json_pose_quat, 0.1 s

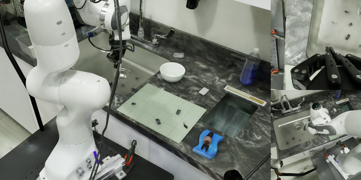R 401 139 94, -5 5 -100, 100 8 -4, 6. Camera -439 -544 830, 64 44 -63, 57 -82 1
{"arm": {"position": [0.401, 0.139, 0.094], "rotation": [0.036, -0.677, -0.735, -0.003], "gripper": 0.006}}

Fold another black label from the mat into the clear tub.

{"arm": {"position": [0.419, 0.236, 0.094], "rotation": [0.073, -0.588, -0.805, 0.007], "gripper": 0.000}}
